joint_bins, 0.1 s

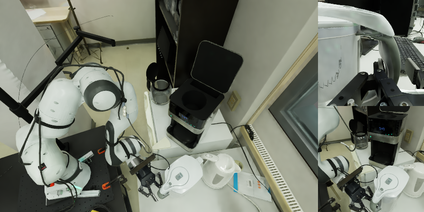R joints 22 44 -17 -145 -101 105 10, 375 -244 44, 30 -95 -8, -95 -30 2, 38. Camera 325 -369 943, 21 57 -80, 94 -35 0

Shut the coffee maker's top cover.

132 113 130 119 132 130 125 110
